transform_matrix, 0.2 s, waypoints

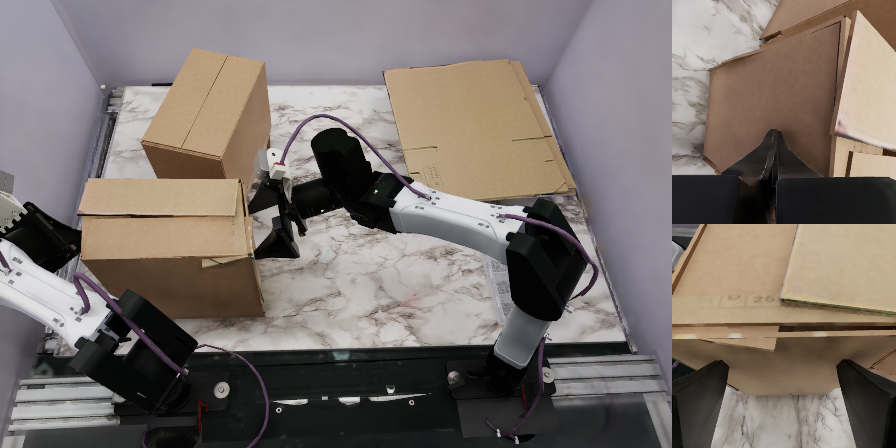R 218 139 219, -15 96 -25, 99 14 -6, 88. L 210 418 220, 80 -22 -56, 21 -78 59, 0. Camera -193 53 933, 50 -6 -86, -5 -100 4
right matrix: 0.021 0.988 -0.150 0.218 0.258 0.140 0.956 0.139 0.966 -0.059 -0.253 0.219; gripper: 0.088
left matrix: 0.563 0.207 0.800 0.210 0.592 -0.777 -0.216 0.418 0.577 0.595 -0.560 0.220; gripper: 0.000

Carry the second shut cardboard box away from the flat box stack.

right matrix: 0.016 1.000 -0.024 0.233 0.250 0.019 0.968 0.142 0.968 -0.021 -0.250 0.221; gripper: 0.089
left matrix: 0.586 0.208 0.783 0.205 0.634 -0.719 -0.284 0.399 0.504 0.663 -0.553 0.221
